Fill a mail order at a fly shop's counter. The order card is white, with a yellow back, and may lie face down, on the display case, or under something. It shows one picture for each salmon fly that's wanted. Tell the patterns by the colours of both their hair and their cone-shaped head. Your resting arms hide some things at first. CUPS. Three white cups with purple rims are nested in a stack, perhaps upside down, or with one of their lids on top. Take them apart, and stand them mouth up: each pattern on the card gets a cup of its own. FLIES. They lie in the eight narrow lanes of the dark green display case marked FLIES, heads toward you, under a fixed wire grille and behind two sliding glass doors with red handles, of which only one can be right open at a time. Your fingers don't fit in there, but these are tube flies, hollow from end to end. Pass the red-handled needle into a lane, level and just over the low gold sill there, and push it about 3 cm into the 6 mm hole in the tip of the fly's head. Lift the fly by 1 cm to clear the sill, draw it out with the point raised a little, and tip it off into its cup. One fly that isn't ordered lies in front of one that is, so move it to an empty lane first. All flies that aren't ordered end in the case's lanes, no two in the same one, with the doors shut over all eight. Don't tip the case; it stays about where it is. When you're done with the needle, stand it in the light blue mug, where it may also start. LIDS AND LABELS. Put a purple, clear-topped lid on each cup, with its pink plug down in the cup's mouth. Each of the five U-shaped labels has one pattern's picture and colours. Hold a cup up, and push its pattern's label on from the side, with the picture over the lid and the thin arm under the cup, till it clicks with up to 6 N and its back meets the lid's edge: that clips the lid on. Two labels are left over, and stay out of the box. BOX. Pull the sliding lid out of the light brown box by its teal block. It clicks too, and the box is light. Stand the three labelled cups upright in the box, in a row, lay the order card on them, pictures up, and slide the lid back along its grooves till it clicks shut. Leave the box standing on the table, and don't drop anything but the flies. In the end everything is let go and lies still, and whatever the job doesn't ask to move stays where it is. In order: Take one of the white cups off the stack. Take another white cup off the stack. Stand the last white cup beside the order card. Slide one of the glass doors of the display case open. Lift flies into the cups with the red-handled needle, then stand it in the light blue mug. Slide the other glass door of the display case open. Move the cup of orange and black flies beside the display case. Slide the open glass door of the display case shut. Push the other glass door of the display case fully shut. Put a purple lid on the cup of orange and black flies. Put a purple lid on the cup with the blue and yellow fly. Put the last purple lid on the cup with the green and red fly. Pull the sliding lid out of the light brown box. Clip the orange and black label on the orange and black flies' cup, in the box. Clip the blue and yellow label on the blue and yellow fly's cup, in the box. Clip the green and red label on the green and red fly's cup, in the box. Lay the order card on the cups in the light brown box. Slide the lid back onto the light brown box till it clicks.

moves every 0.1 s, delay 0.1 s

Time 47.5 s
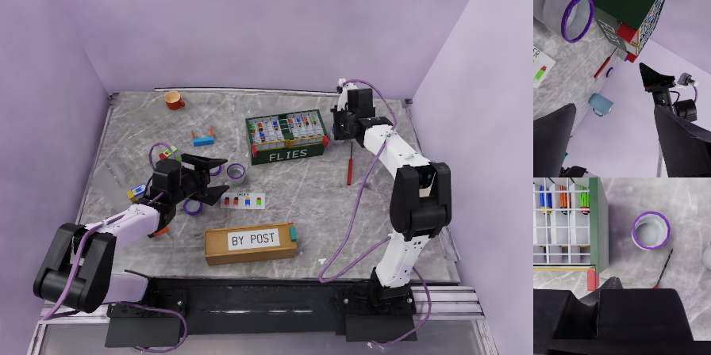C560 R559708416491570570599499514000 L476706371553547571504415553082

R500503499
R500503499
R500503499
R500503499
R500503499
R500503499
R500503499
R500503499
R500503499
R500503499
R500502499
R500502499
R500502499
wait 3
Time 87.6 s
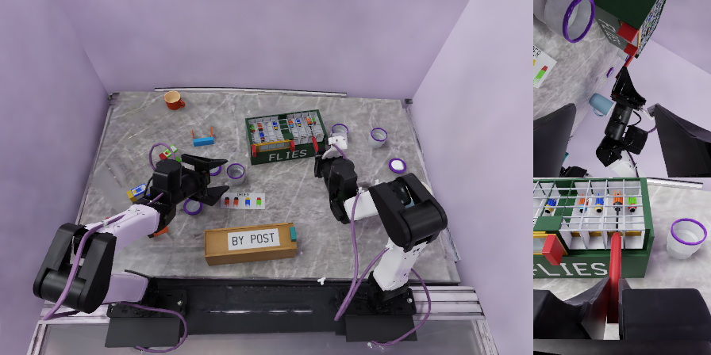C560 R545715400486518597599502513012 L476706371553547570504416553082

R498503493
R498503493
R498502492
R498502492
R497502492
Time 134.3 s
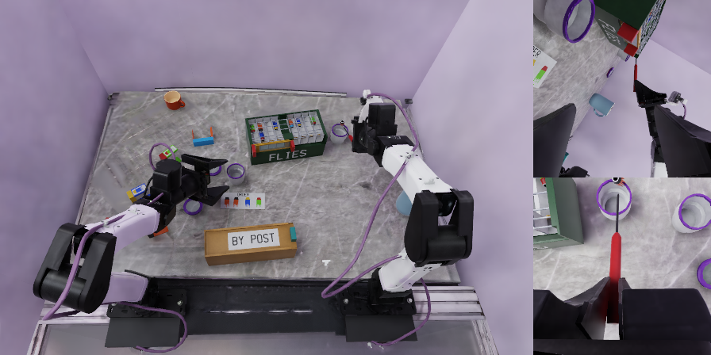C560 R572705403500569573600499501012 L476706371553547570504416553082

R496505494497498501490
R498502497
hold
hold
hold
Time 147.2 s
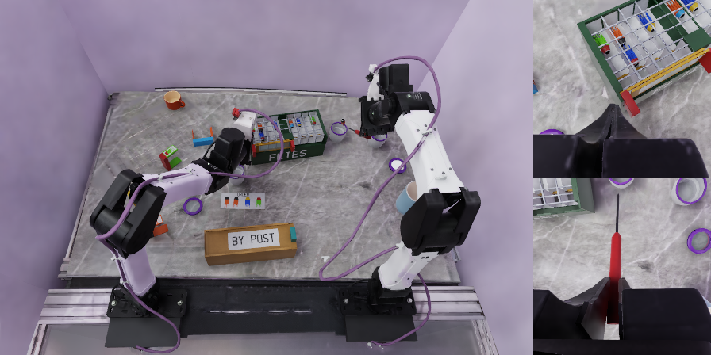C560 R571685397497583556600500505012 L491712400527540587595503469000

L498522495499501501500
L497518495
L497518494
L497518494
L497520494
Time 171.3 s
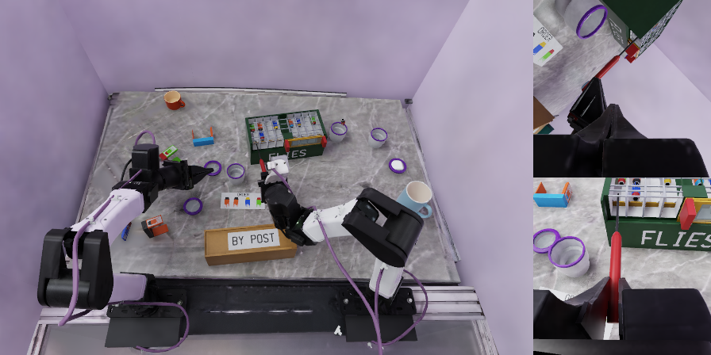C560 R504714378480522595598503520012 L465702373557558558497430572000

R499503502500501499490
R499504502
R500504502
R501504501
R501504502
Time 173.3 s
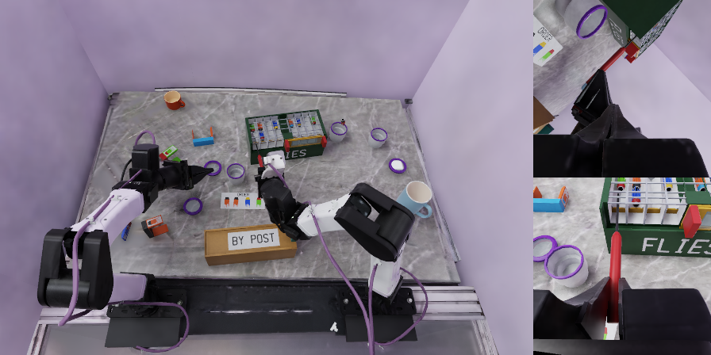C560 R501715382482522596598503518012 L465702373557558558497430572000

R500505505
R500505505
R500504503
R500504502
R500504501
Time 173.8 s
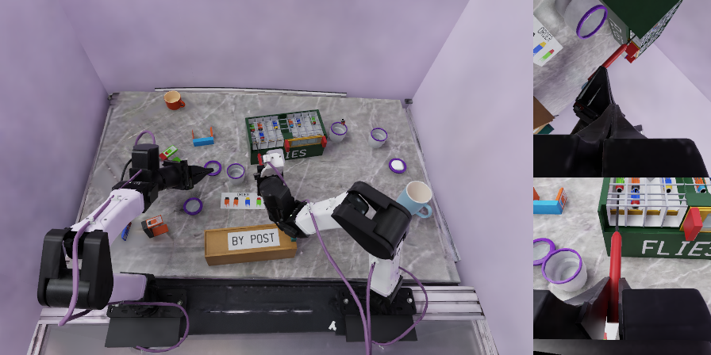C560 R501716384483522596598503517012 L465702373557558558497430572000

R500503501
R500504500
R499504500
R500503500
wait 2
R499498500
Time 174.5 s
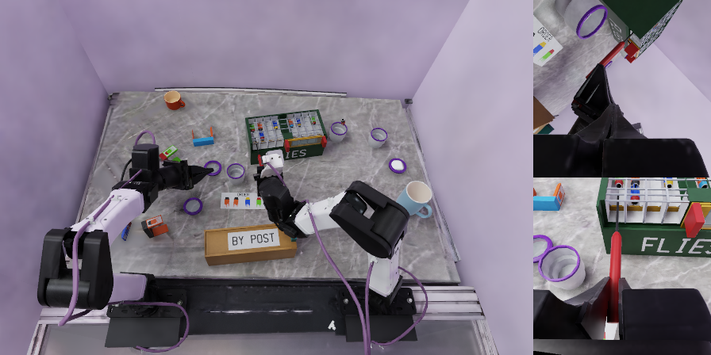C560 R502717384483523596598502517012 L465702373557558558497430572000

R499498500
R499498500
R499498500
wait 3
R500500501
R499500502
R499501503500501500490
R499501503
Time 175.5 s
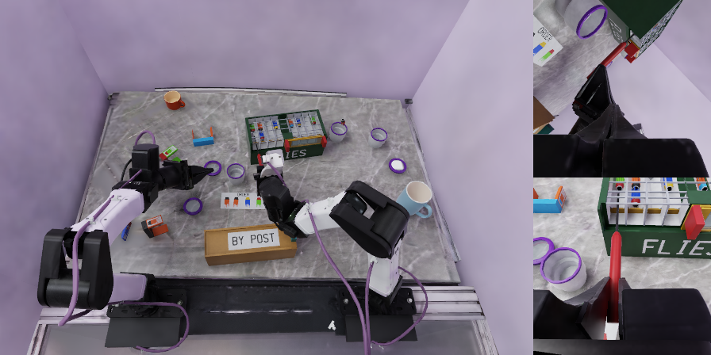C560 R501716384483522596598503517012 L465702373557558558497430572000

R500503503
R501503503
R501504503
R501503504
R502503504499502500490
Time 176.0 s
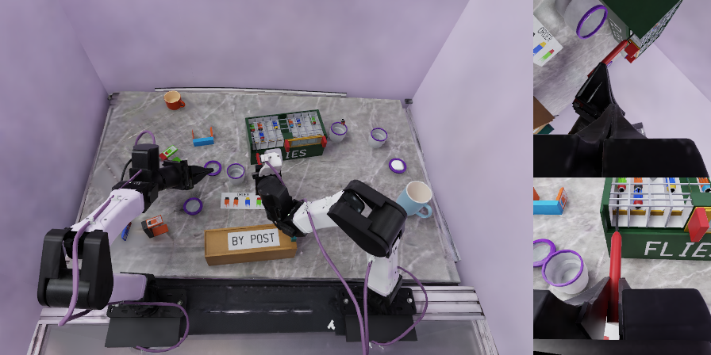C560 R500717385483522596598503517012 L465702373557558558497430572000

R502502504
R502503505
R503505504
R504506504
R504506504
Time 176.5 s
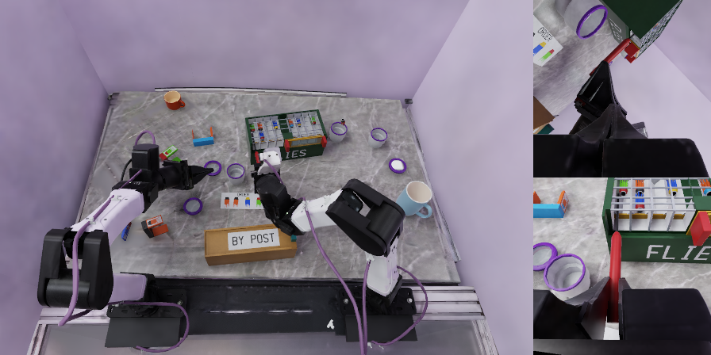C560 R499717386483522596599503517012 L465702373557558558497430572000

R503505504
R503505504
R502505504
R502505504
R502504504
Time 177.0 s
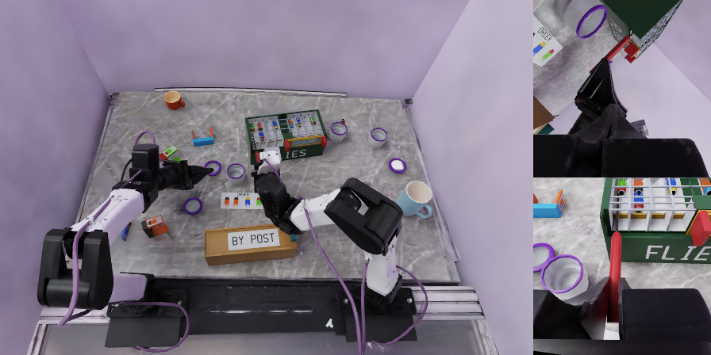C560 R499717387484522596599503516012 L465702373557558558497430572000

R503504502
R503505501
R503505501
R503504501
R503504501
R502503500
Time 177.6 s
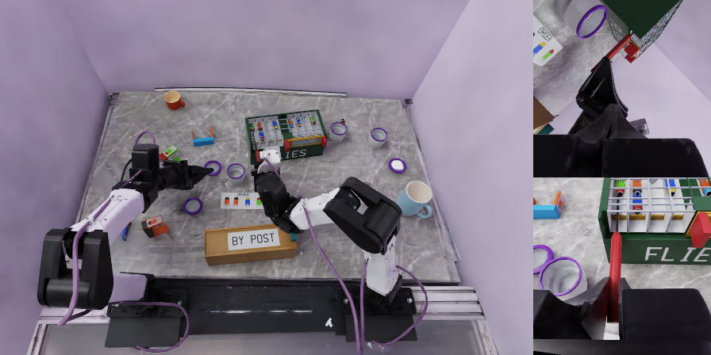C560 R500717388484522596599503515012 L465702373557558558497430572000

R501503499
R500503499
R500503499
R500502499
hold
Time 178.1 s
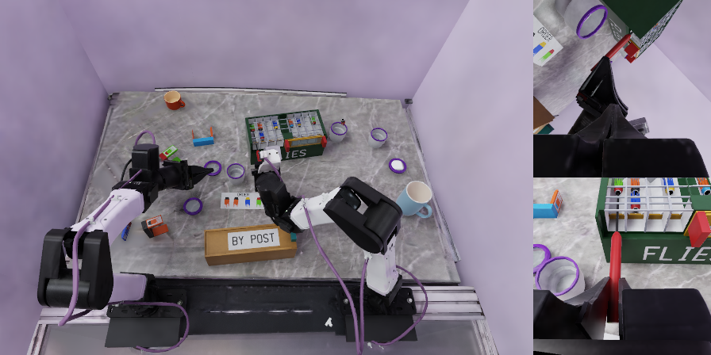C560 R500718388485523596599502515012 L465702373557558558497430572000

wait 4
R500500500501501500490
R500500501
R500500501
R499500502
R499500502
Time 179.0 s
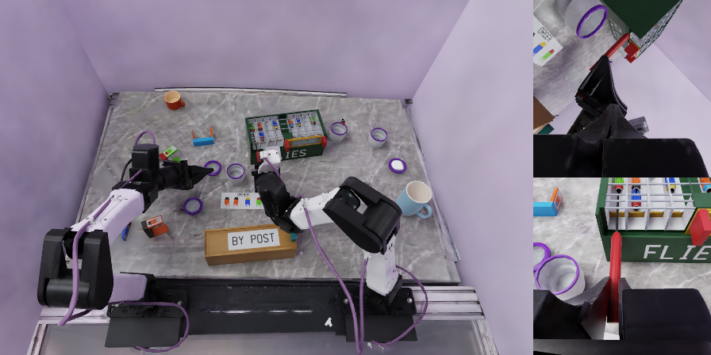C560 R500718388484523596599502516012 L465702373557558558497430572000

R499499502
R500499502
R500500502
R500500503
R500500503
R501500503
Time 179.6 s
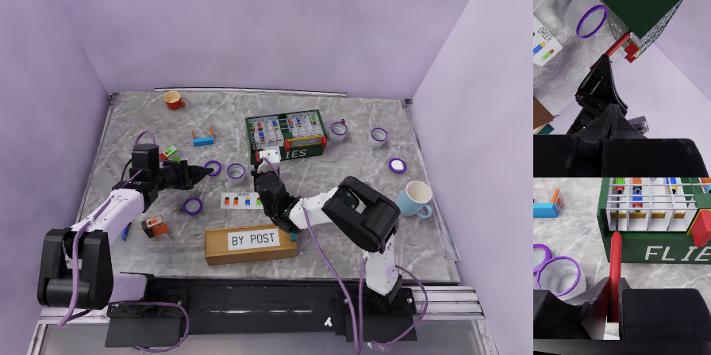C560 R499718389484523596599503515012 L465702373557558558497430572000

R501500502
R501500503
R501500503
R501500503
R501500503500502500490
R501500503
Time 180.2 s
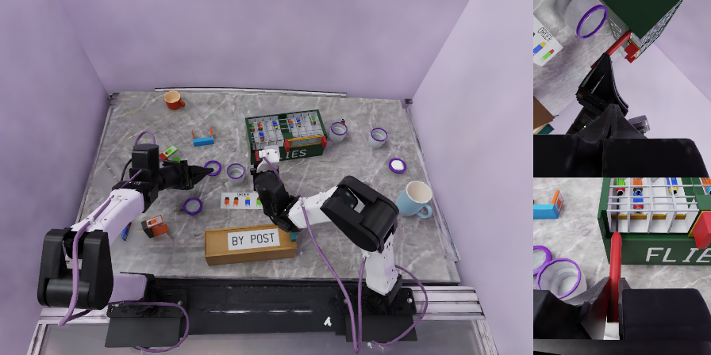C560 R499718389484522596599503515012 L465702373557558558497430572000

R501500503
R501500503
R501500503
R501500503
R500500503
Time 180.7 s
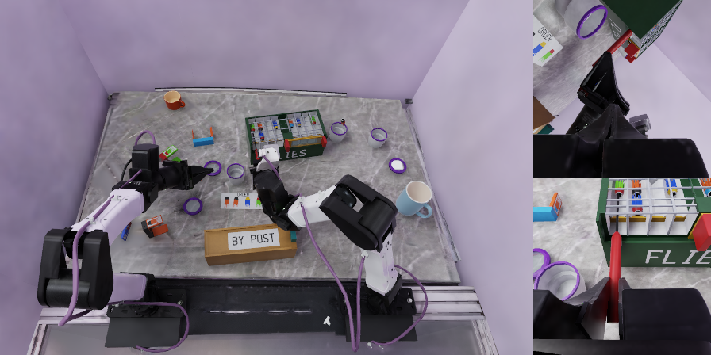C560 R499718390485522596599503514012 L465702373557558558497430572000

hold
hold
hold
hold
R500500501
hold
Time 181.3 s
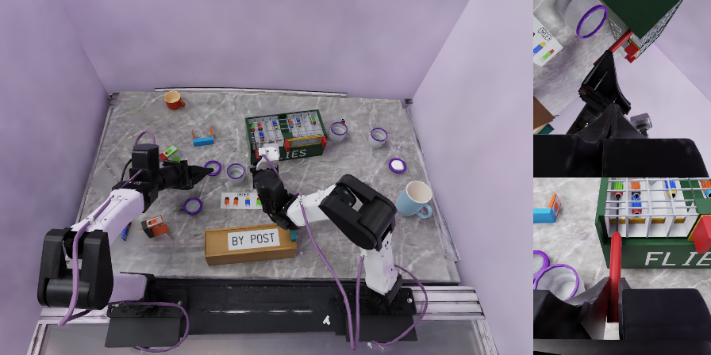C560 R499718391486522596599503514012 L465702373557558558497430572000

R500500502500501500490
R499500503
R499500504
R499500504
R500500504501501501490
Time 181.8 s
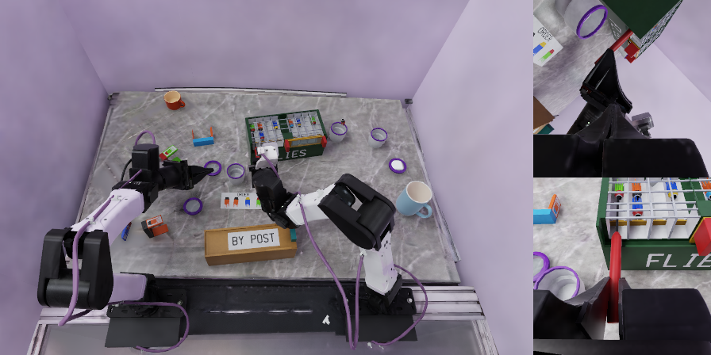C560 R498718392486522596599503514012 L465702373557558558497430572000

R499499505
R499499505
R499499506
R499499506501501501490
R498499506
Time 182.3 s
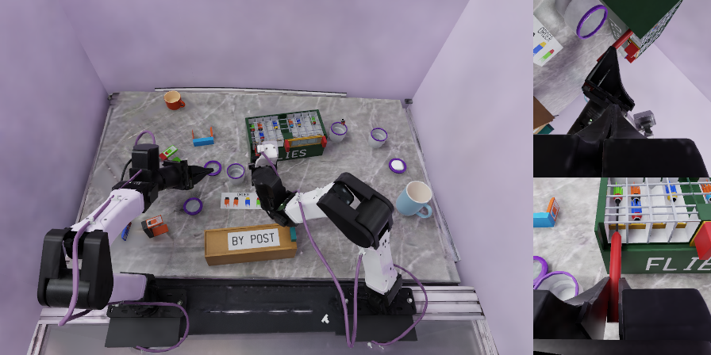C560 R498718394487522597599503512012 L465702373557558558497430572000

R497499505
R498499505501501501490
R498499504
R499499504
R499498504
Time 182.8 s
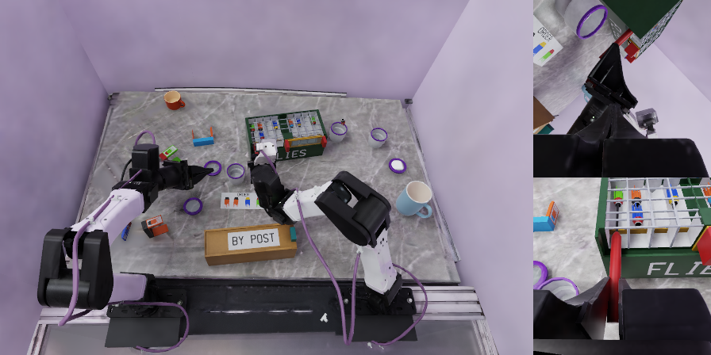C560 R497718396488521597599504512012 L465702373557558558497430572000

R500499503
R500499502
R499499501
hold
hold
hold
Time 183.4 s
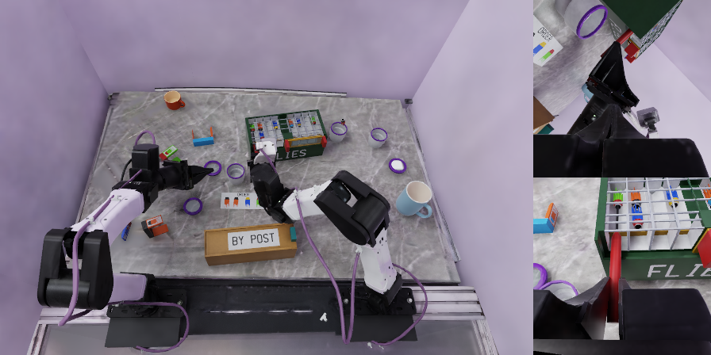C560 R497718396488521597599504511012 L465702373557558558497430572000

R500497501502501502490
R499496502502501502490
R499495502502501503490
R499493502503501503490
R499493501503500503490
R499493501503500503490
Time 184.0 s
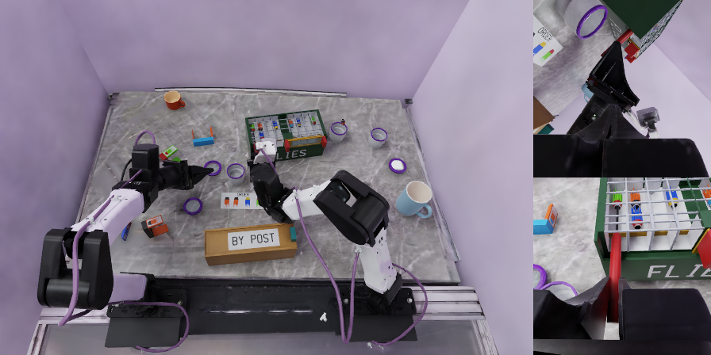C560 R497718397488521597599504511012 L465702373557558558497430572000

R499494500502500502490
R499495499
R500496499
R500496499
R500497498
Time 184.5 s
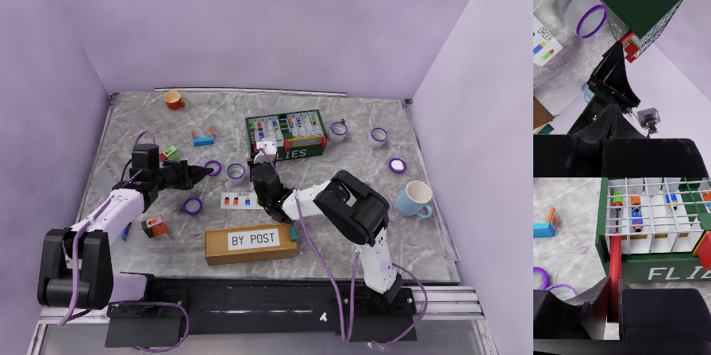C560 R497717397488520597599505511012 L465702373557558558497430572000

R500498497
R500499497
R501500497
R501501497
R501501497
R501501496
R502501497
R502500497
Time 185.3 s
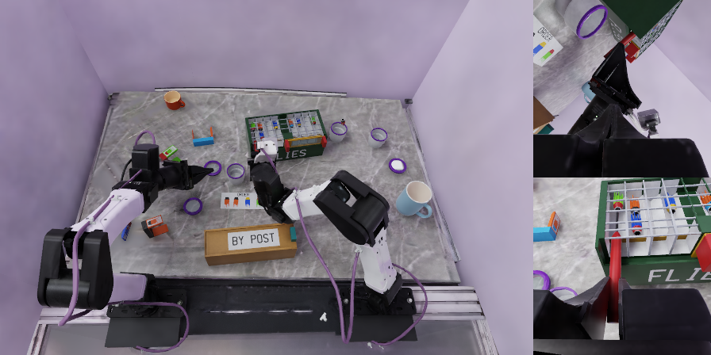C560 R497717397489519598599506510012 L465702373557558558497430572000

R500498497
R500498497
R500497497
R499496497
R499495498
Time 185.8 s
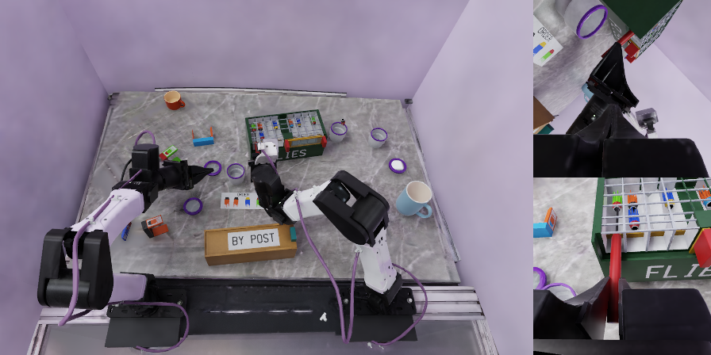C560 R498718396489519597599505510012 L465702373557558558497430572000

R498495498
R498496498500499501490
R499498497
R499500498
R499501498
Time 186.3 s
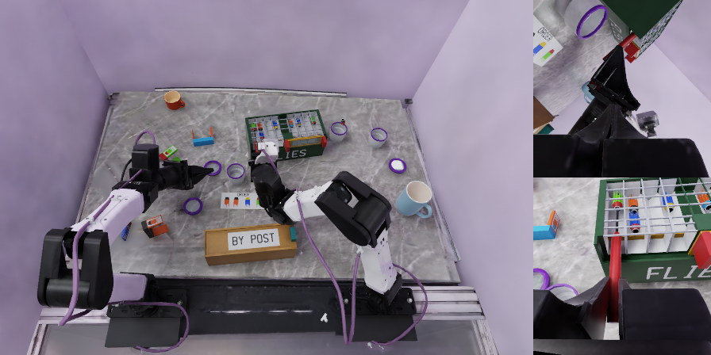C560 R498716396489518598599506510012 L465702373557558558497430572000

R499502498
R499503498
R500503498
R500502498499499499490
R500501498
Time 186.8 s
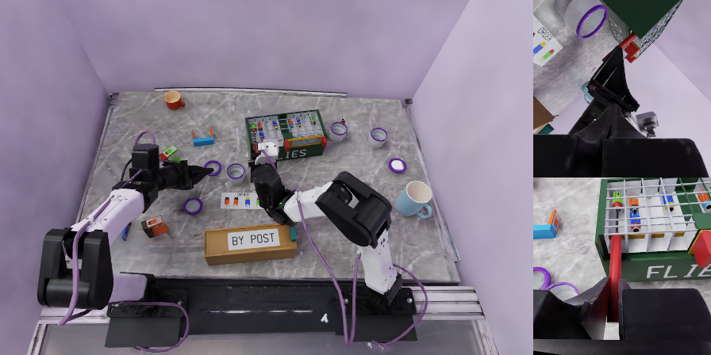C560 R498716395489519598599506511012 L465702373557558558497430572000

R500501497
R500502497
R500503498
R500503499
R500503499
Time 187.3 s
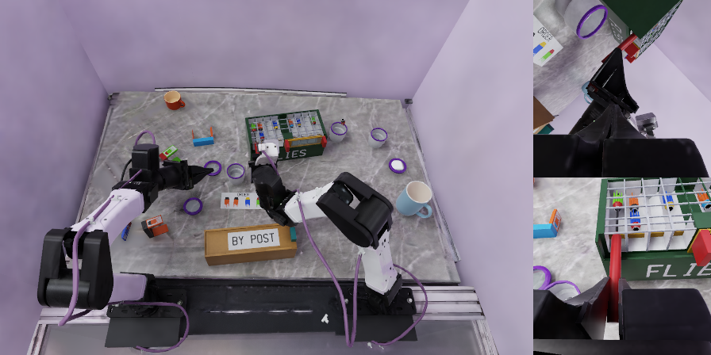C560 R498716395488519598599506511012 L465702373557558558497430572000

R500503499
R500502499
R500502499
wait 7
R499500499
R499500498
R500500497
R500500497
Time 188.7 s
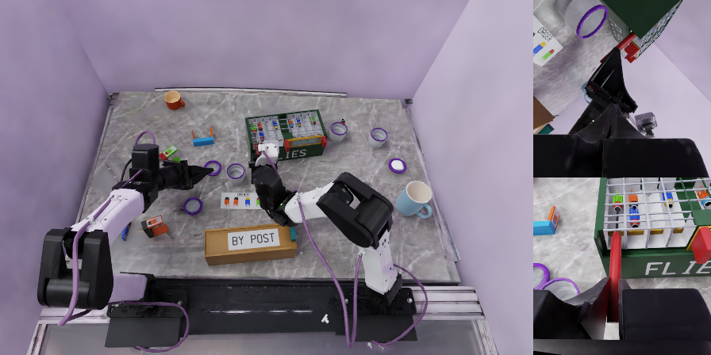C560 R498717394488520597599505511012 L465702373557558558497430572000

R500499497500499500490
R500499498
R500498498
R500499497
R500499496
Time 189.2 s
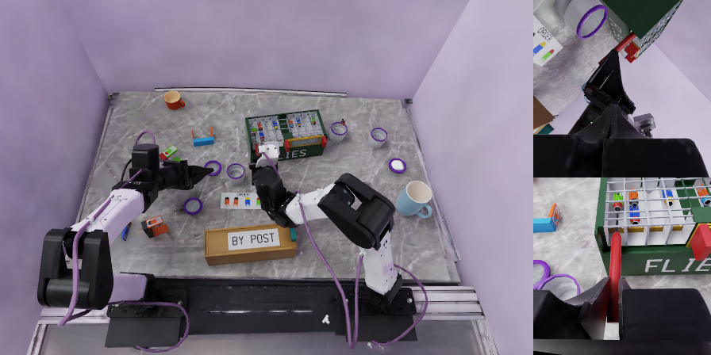C560 R499717393488520597599505512012 L465702373557558558497430572000

R501499496
R501499497500499500490
R501498498
R501498498
R501499498
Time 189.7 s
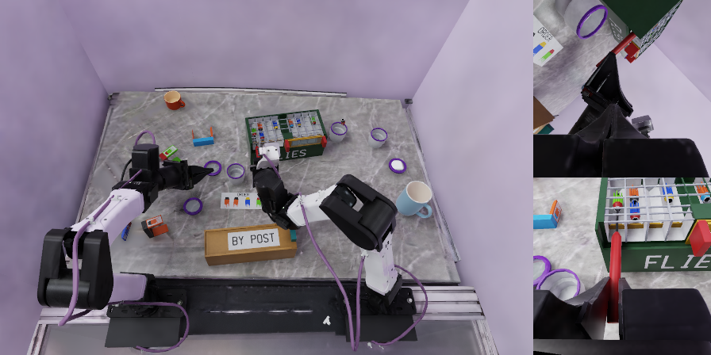C560 R499716391487520597599505513012 L465702373557558558497430572000

R501500497
R500500497
R500499497
R500498497
R501498497500499500490
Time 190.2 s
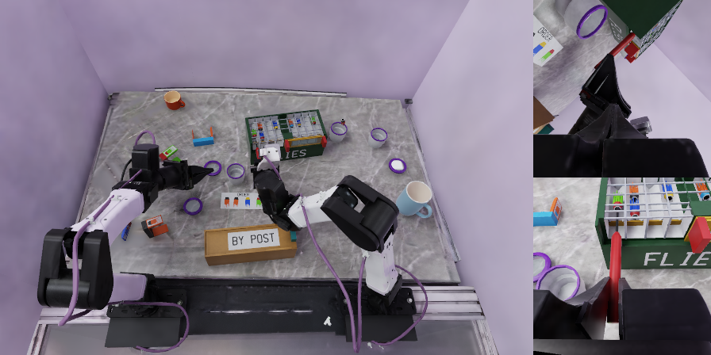C560 R499717390486521597599504513012 L465702373557558558497430572000

R501498497
R501499497
R501500497
R500501497
R501501497
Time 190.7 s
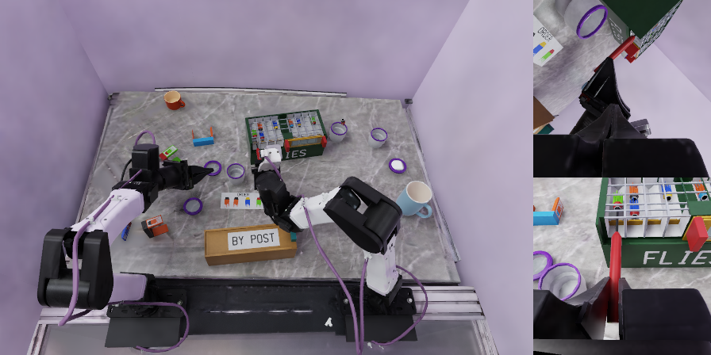C560 R500716389485521597599504514012 L465702373557558558497431572000

R501500497
R501500497
R501500497
R501500497500499500490
R502500497
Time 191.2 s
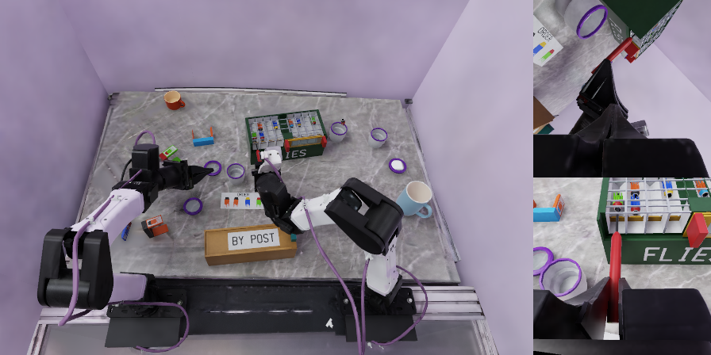C560 R500716387485521597599504515012 L465702373557558558497431572000

R502499497
R501499498
R500499497
R500499497
R500499497
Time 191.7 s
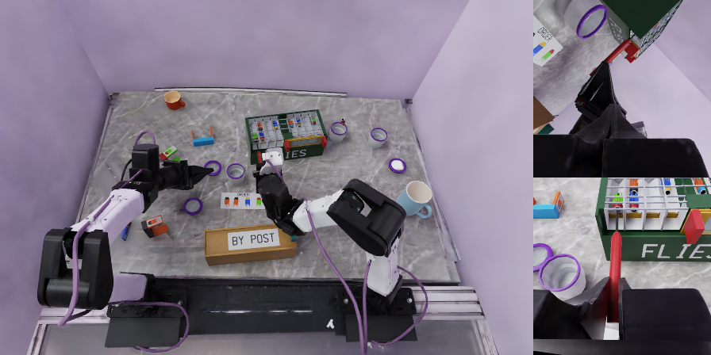C560 R501716386484522596599503516012 L465702373557558558497431572000

hold
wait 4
R500499500
R501499499
hold
R502499498500500500490
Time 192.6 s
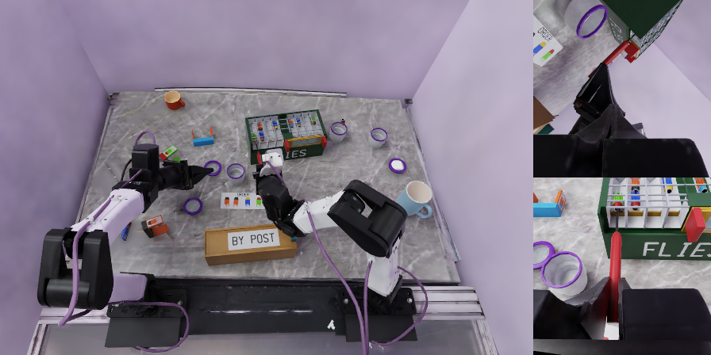C560 R501716385484522596599503516012 L465702373557558558497431572000

R502498498
R502497498
R501497497
R501498497
R501498497
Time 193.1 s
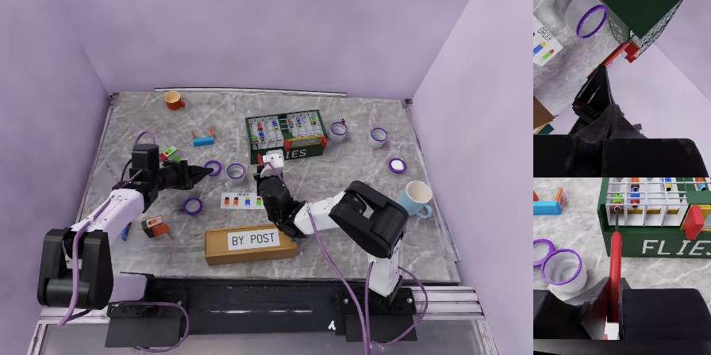C560 R501716384483522596599503517012 L465702373557558558497431572000

R502498497500500500490
R503498497
R503498497
R503499497
R502499497
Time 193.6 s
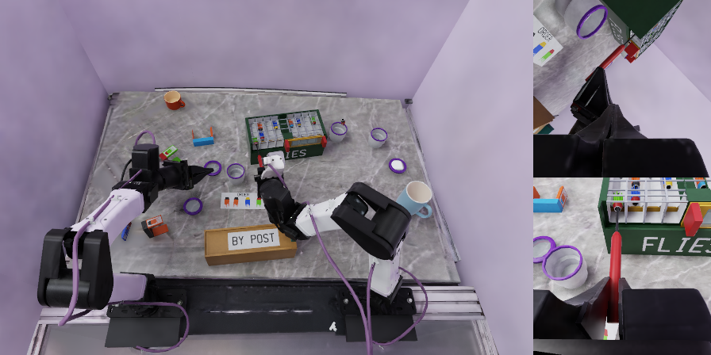C560 R502716383483522596598503517012 L465702373557558558497431572000

R502499497500500500490
R502498497
R502497497
R502498497
R502498497500500500490
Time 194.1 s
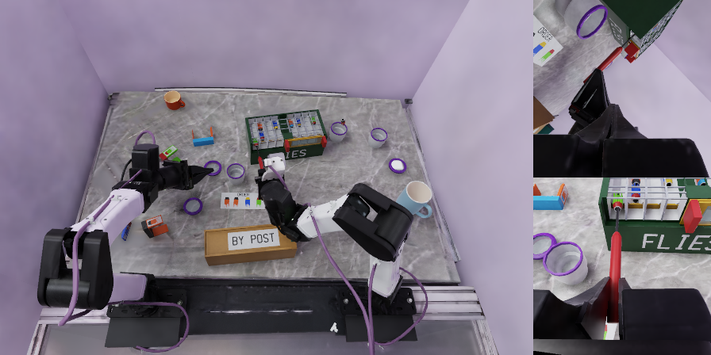C560 R502716381482522596598503518012 L465702373557558558497431572000

R503499497
R503499497
R503499497500500500490
R502500497
R503500497
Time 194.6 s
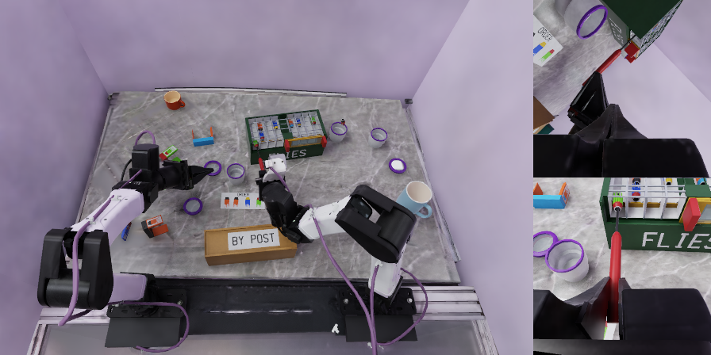C560 R503716380481522596598503519012 L465702373557558558497431572000

R502499497500500500490
R502498497
R502498497501499500490
R502498496
R502499496
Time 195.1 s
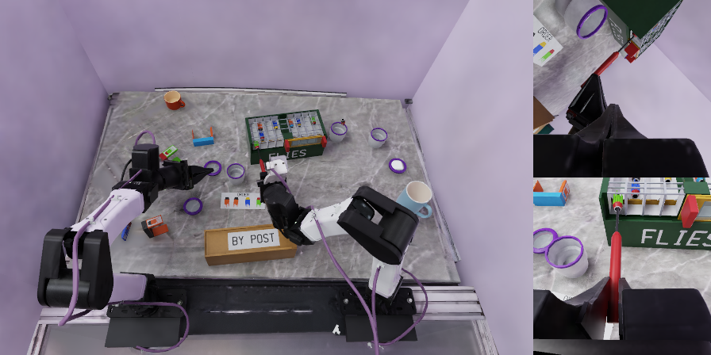C560 R504716378481523595598503519012 L465702373557558558497431572000

R500498497
R500497497
R501497498
R502498497500500499490
R502498498
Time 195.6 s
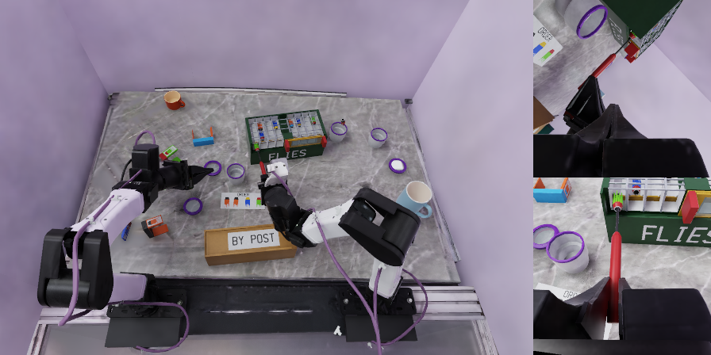C560 R504716377480523595598503520012 L465702373557558558497431572000

R502498497
R503501497
R504503496499500498490
R505503497
R505502497
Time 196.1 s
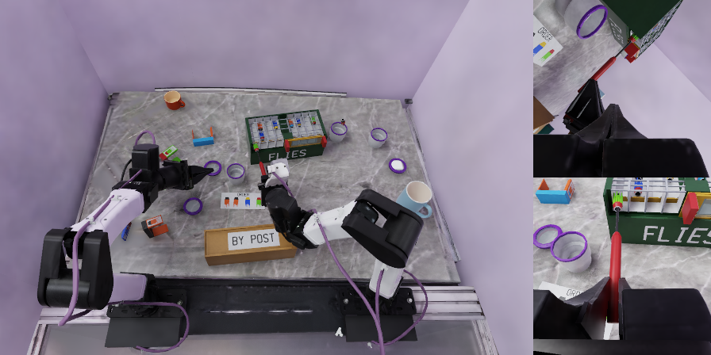C560 R504715376479522595598503521012 L465702373557558558497431572000

R504502497
R503502496500500498490
R503503496
R504503496
R504501497500500499490
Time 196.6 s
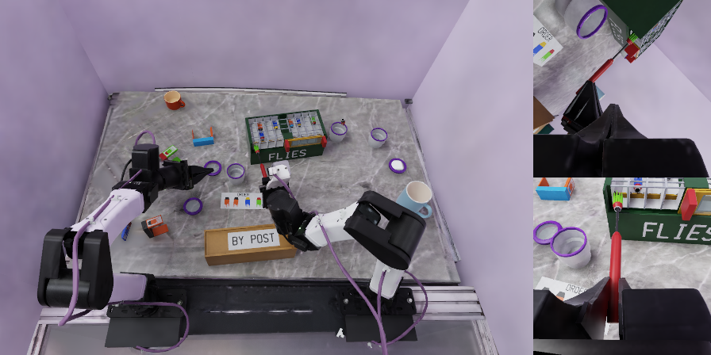C560 R504716374478523595598503522012 L465702373557558558497431572000

R504499497
R503498497
R502499497
R501500499
R502500500
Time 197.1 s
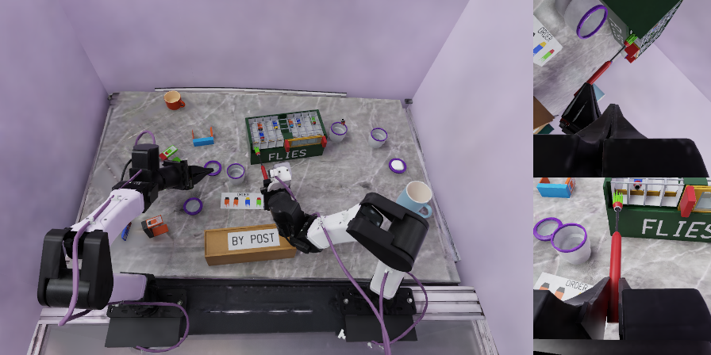C560 R505716372477523595597502523012 L465702373557558558497431572000

R502500501
R502500501
R502500501
R502500501
hold
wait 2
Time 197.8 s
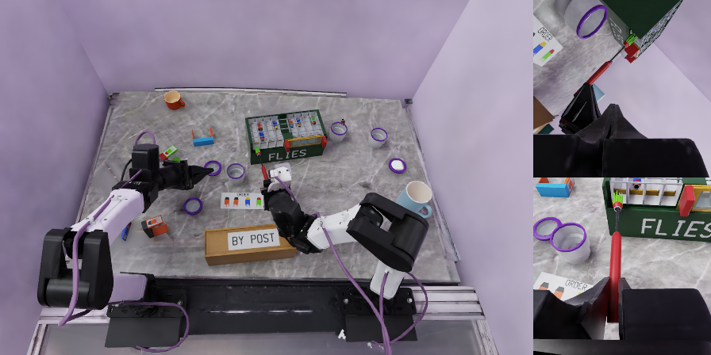C560 R505715373478523595598502522012 L465702373557558558497431572000

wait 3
R500500499499499499490
R501500498
R502500496
R502501495
R503501492499498499490
R503502490499497499490
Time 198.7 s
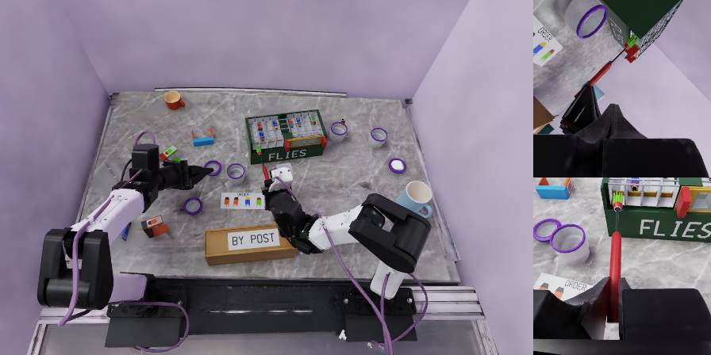C560 R506715372478522595598503522012 L465702373557558558497431572000

R503496486501497499490
R502489485503498500490
R500482483505498501490
R502477483507499502490
R505481492506497501490
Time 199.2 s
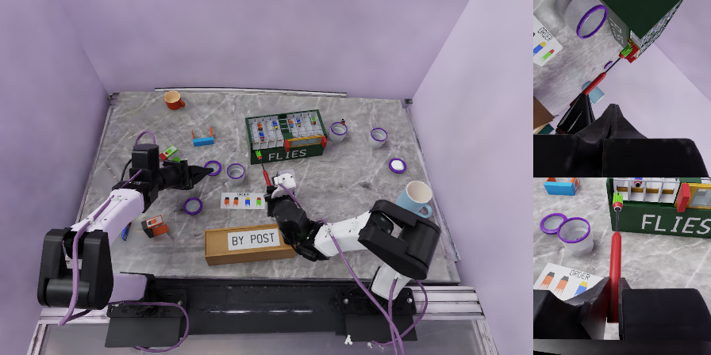C560 R507712366475520595597503525011 L465702373557558558497431572000

R507486500504495500490
R506491506502492499490
R503495506501488498490
R501497505500486498490
R498497503500484498490
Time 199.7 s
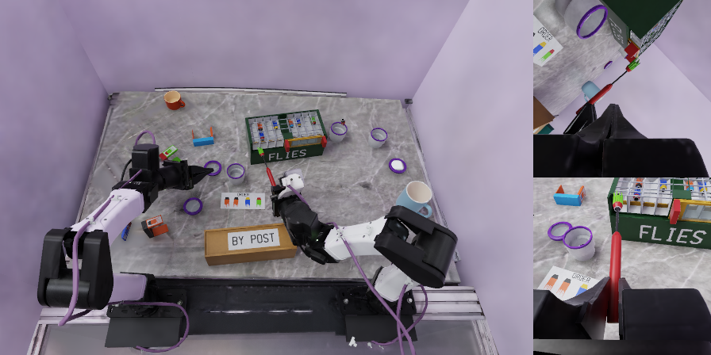C560 R510708366471516594596503529012 L465702373557558558497431572000

R496498502500483498490
R495499501500483498490
R495501500500483498490
R495501500500483498490
R496501500501483499490
